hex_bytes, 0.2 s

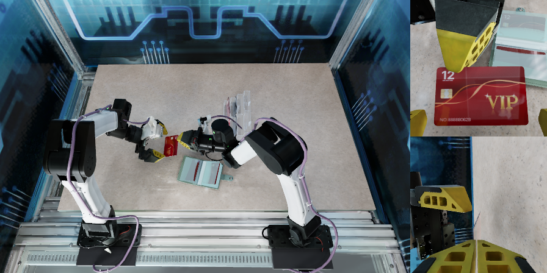R -100 861 498, -94 22 26, 23 97 0, 0. L -160 858 476, 81 58 -2, -2 0 -100, 93. Camera 933, -1 86 51, 100 1 0

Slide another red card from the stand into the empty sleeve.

800800800800800800FFF7FE802805800800800001
